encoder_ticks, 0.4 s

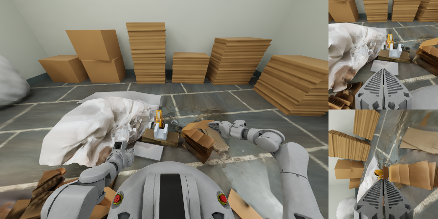R joints -57 -15 32 -101 112 -60 -43, 556 -303 419, 75 39 -53, -39 -39 -83, 1. L joints 92 3 -1 -156 -2 68 -1, 377 227 384, 71 -3 -70, -5 -100 -1, 0. Base. Camera 45 25 976, 78 0 -63, 0 -100 0
1400,1877,2408,899,3317,1367,1560,1,3100,2085,2032,275,2020,2821,2038,0,0,0,2048

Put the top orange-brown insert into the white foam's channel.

1395,1839,2364,893,3337,1381,1569,0,3042,2089,2055,304,2023,2873,2045,0,0,0,2048
